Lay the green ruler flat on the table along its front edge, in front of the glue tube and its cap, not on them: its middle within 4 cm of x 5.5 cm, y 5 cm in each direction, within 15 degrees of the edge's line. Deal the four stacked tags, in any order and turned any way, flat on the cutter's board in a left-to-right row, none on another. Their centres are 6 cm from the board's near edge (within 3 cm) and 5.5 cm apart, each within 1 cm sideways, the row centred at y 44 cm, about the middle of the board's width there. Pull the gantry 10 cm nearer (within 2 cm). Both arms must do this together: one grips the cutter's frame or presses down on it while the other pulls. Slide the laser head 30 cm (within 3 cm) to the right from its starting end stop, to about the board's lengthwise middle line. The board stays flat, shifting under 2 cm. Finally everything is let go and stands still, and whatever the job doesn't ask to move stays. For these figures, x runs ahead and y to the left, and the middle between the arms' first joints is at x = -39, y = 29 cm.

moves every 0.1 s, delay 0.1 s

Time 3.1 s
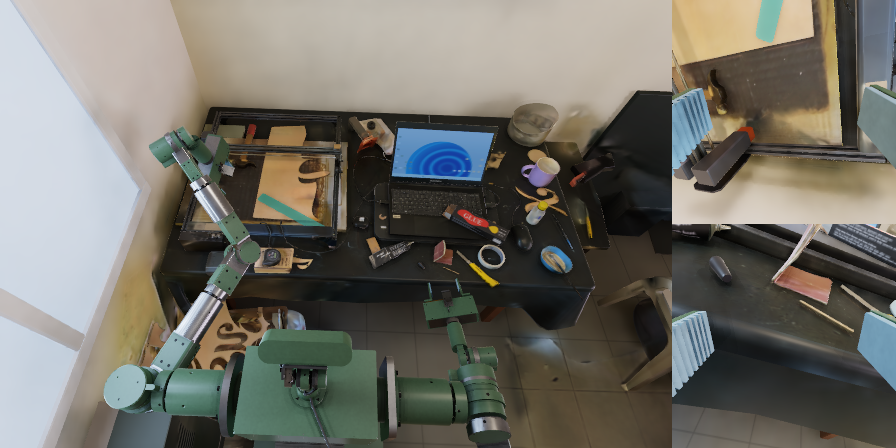C558 R589801379504536593596471507086e610815242 L412745443507595529478530407086e436732370

L544524528495511503500e490502505
L544529522494510502500e490502504
L544533515493510501500e490502504
L542536509493509500500e491502504
L540538502492508500500e491502503
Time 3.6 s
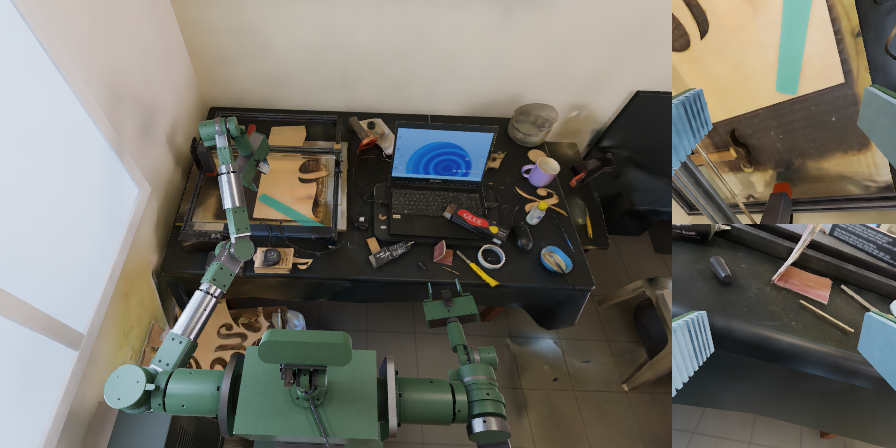C558 R589801379504536593596471507086e610815242 L436759455507598518459519411086e431733372

L537539496491507499500e492502503
L532537492492505499500e492502503
L528535489492504499500e493503503
L524532487492504499500e493500503
L519527488493503499500e494499502
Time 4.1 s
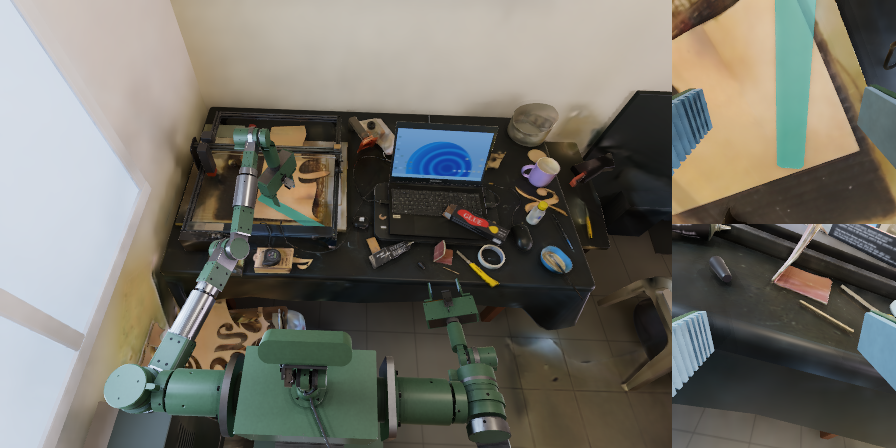C558 R589801379504536593596471507086e610815242 L453779451510600502450506414086e428734374

L515521489494502499500e495499502
L510515491496501500500e496500501
L505508495e498501501
L502503498e499500500
L500502499e498497501
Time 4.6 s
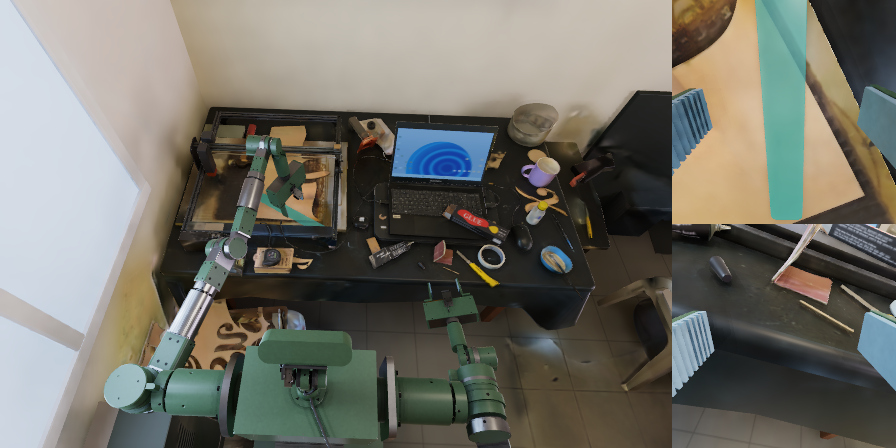C558 R589801379504536593596471507086e610815242 L459788446510599494447500415086e426735374

Le498495501
Le498495501
Le498495501
Le498495501
Le498495501
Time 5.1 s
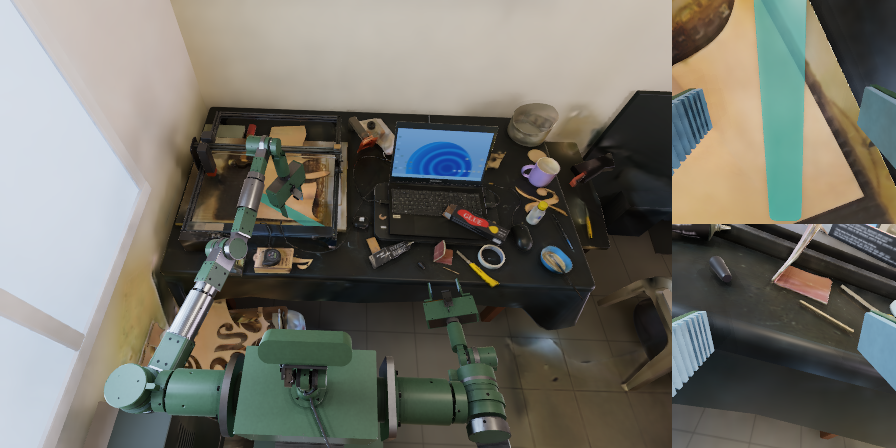C558 R589801379504536593596471507086e610815242 L459788446509599494447500415086e426736374

L500511501e495501501
L498533503e493512501
L496538504499499500500e494514501
L498521501e496505500
L500503500
hold
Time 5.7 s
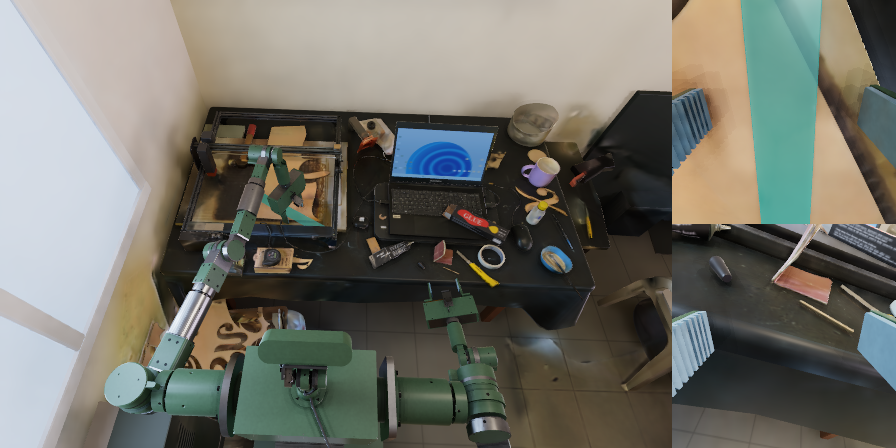C558 R589801379504536593596471507086e610815242 L458799447510599493448499415086e424739375

hold
hold
hold
L500501500500500500465
L500502500500500500465
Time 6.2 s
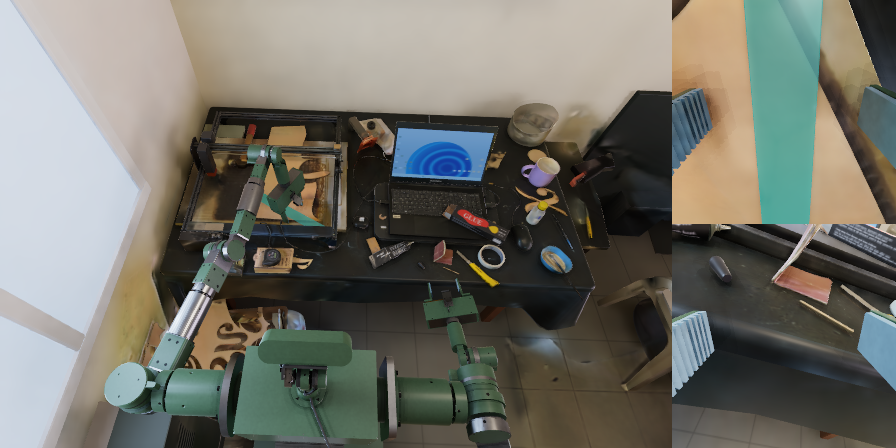C558 R589801379504536593596471507086e610815242 L458799448510599493448499414078e424739375

L500503500500500500480
L500503500500500500495
hold
L500501500
L500502500
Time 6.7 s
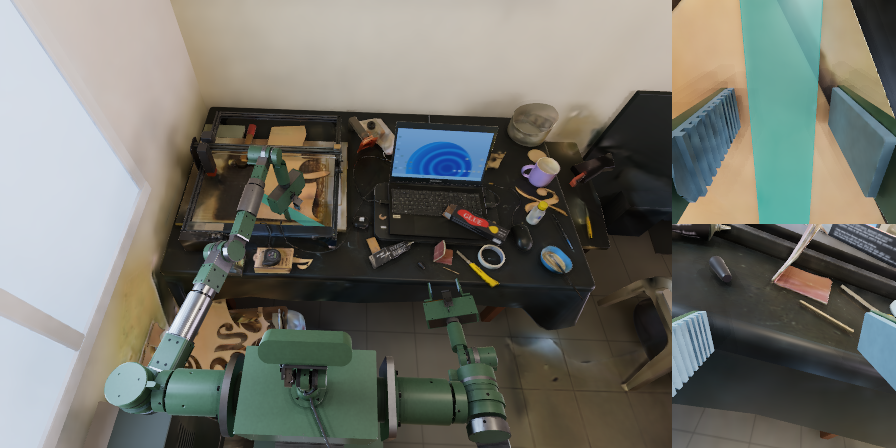C558 R589801379504536593596471507086e610815242 L458800447510599493448499414052e424740375

L500503500
L500503500
L500502500
L500502500
L500503500
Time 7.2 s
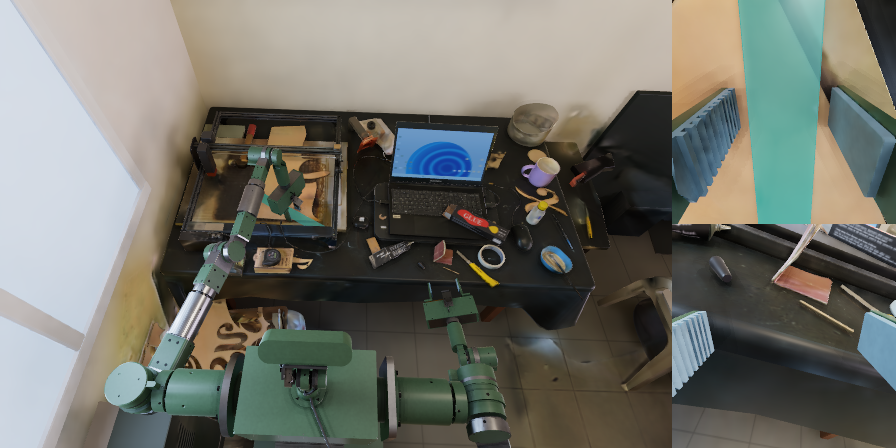C558 R589801379504536593596471507086e610815242 L458801447510599493448499414052e424740374

L500500500
L500500500
hold
hold
L500500500500500500475
L500500500500500500475
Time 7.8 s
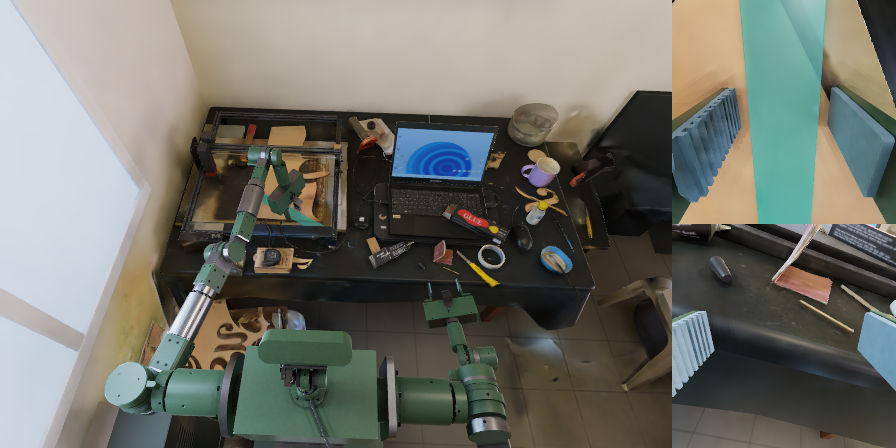C558 R589801379504536593596471507086e610815242 L458801447510599493449499414045e424741374

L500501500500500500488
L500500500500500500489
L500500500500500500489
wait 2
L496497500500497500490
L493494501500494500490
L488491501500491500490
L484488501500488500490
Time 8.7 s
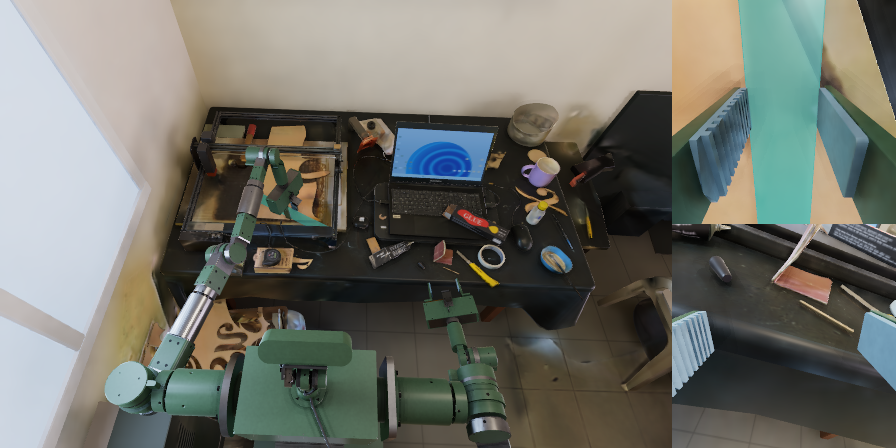C558 R589801379504536593596471507086e610815242 L456799448511599494454500411038e425742374

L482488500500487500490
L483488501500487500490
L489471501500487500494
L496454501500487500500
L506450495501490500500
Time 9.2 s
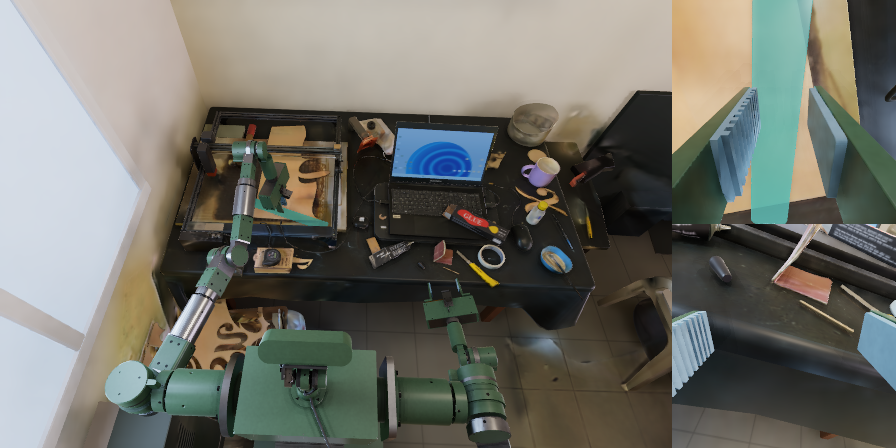C558 R589801379504536593596471507086e610815242 L449789448511599497476499403028e426744373

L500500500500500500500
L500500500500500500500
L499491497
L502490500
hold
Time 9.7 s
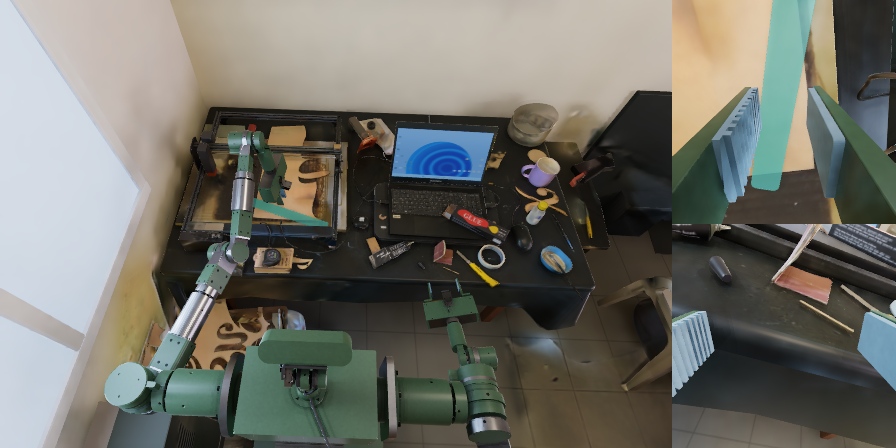C558 R589801379504536593596471507086e610815242 L450780448512599498482501402027e427739374

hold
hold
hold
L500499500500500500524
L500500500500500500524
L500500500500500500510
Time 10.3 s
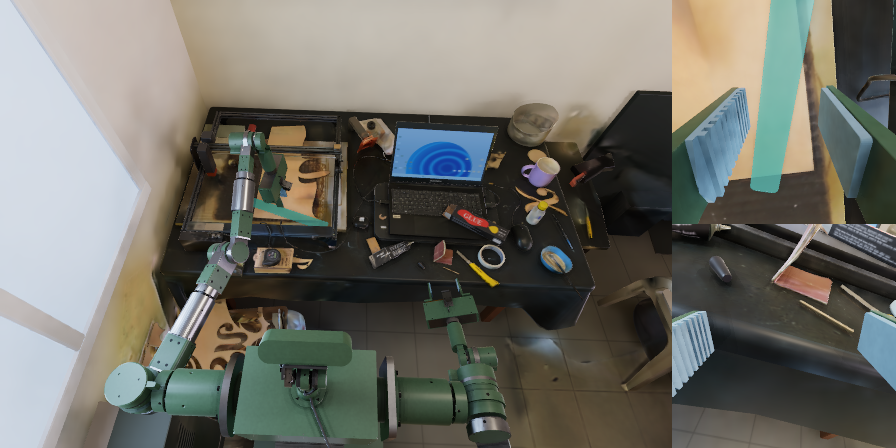C558 R589801379504536593596471507086e610815242 L450780448512599498482500402046e426739374

hold
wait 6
L501506501499502498500e495502501
L503520503497507492500e482505505
L504533504496511485500e469509508
L504538502495510481500e462512508
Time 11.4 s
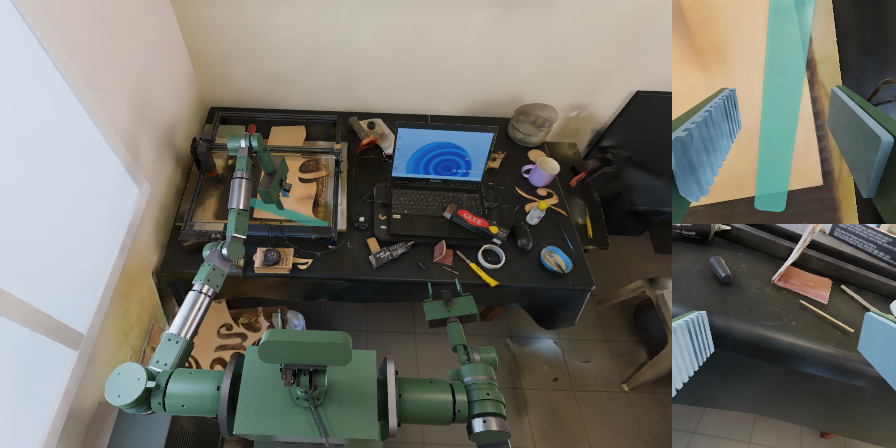C558 R589801379504536593596471507086e610815242 L451786449520598494475499403051e422740375

L503533499495507481500e464510507
L501521499497504487500e476507504
L500508499499502495500e490502501
hold
hold
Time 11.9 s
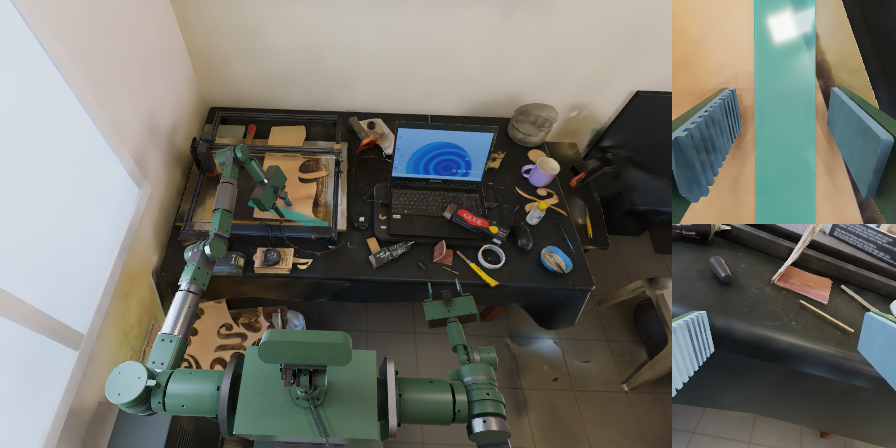C558 R589801379504536593596471507086e610815242 L452797449539591485466500406051e409744378

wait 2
L500501500
L500502501
L500503500
L500502500
L500502500
L500502500
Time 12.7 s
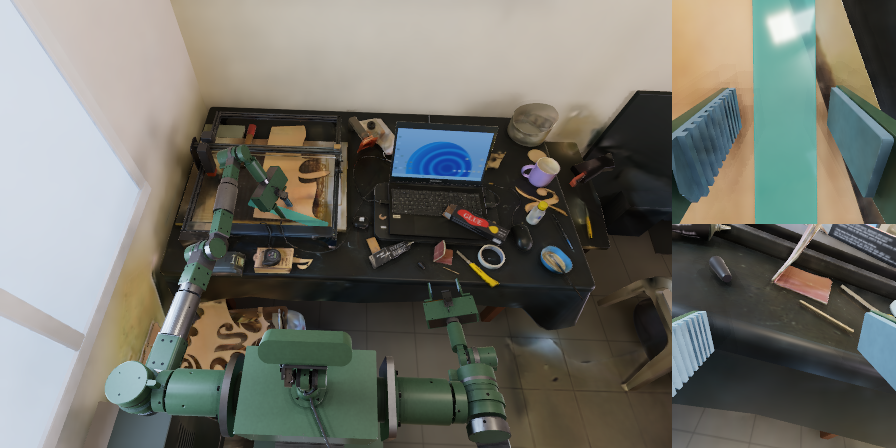C558 R589801379504536593596471507086e610815242 L452798448539591485465500406051e409744378

L500503500
L500502500
L500502500
L500503500
L500503500
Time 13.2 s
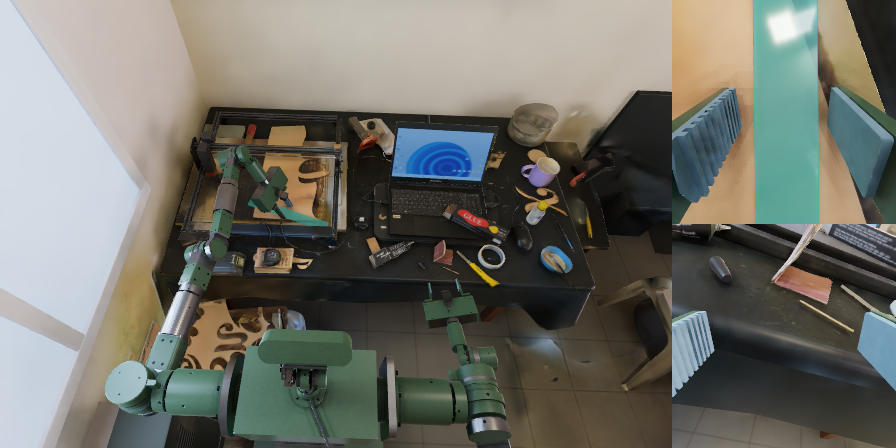C558 R589801379504536593596471507086e610815242 L452799449539591485465500406051e409744378

L500502500
L500502501
L500502501
L500502500
L500502500
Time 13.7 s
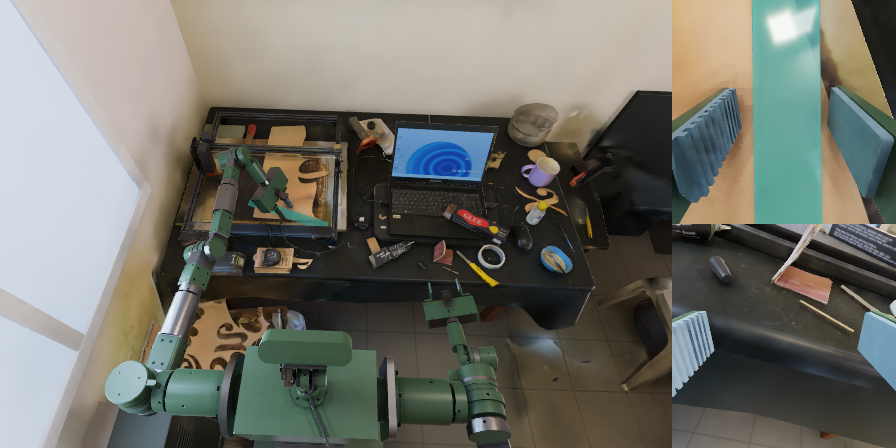C558 R589801379504536593596471507086e610815242 L453800449540591485465500406051e409744378

L500503500
L500500500
L500500500
L500500500
L500499500
hold
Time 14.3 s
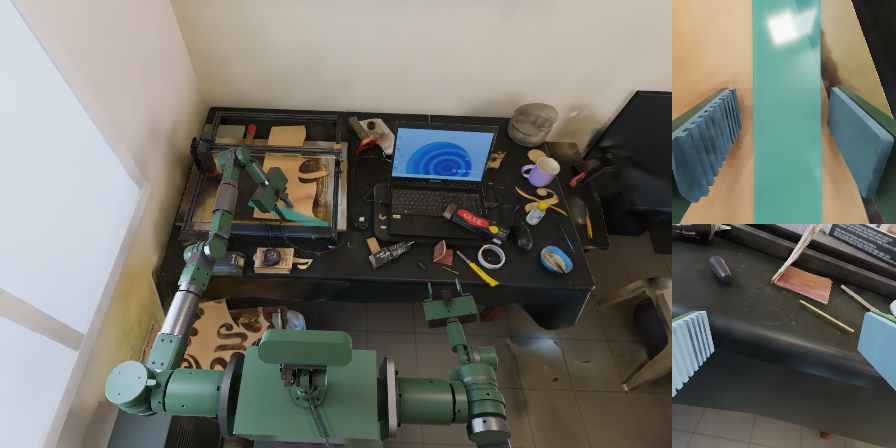C558 R589801379504536593596471507086e610815242 L452800449540591485465500406051e409744378

L500501500
L500502500
L500502500500500500475
L500501500500500500475
L500501500500500500489
L500501500500500500489
L500500500500500500489
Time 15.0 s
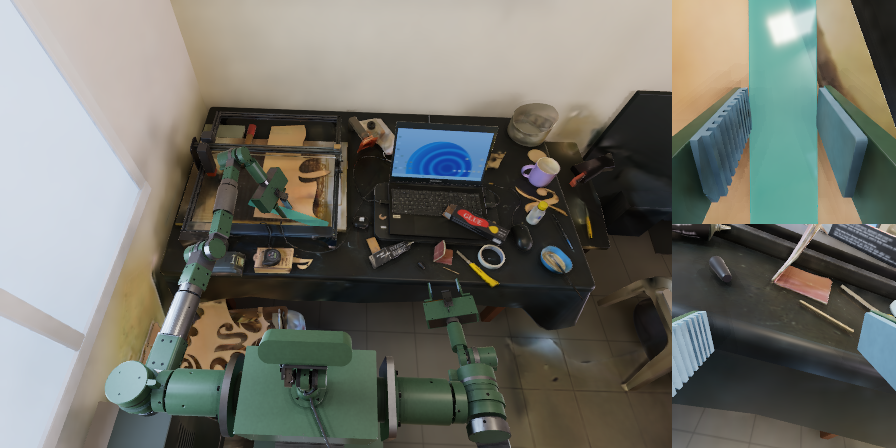C558 R589801379504536593596471507086e610815242 L452800449540591485465500406038e409744378

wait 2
L498499501
L497497501
L494490501
L489484502
L492466502
L497452501
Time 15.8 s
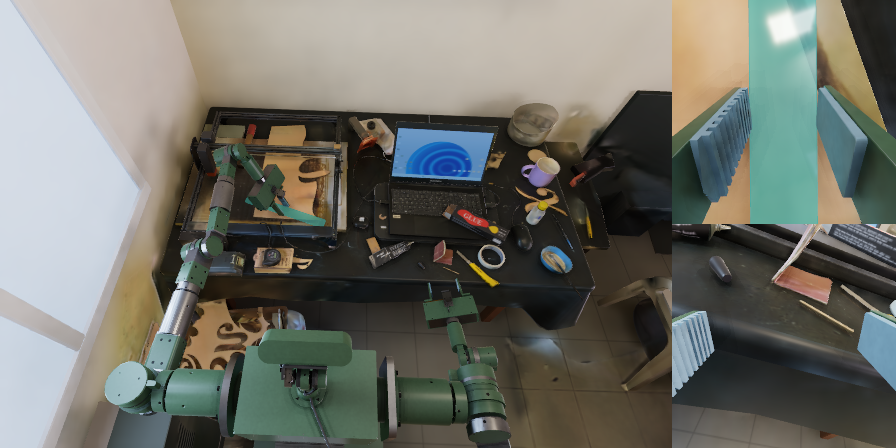C558 R589801379504536593596471507086e610815242 L449795449539591485465499406038e408742378

L507449494501495500490
L513453487500490500490
L522463477499489500490
L525465473500489500490
L528468470500490500490
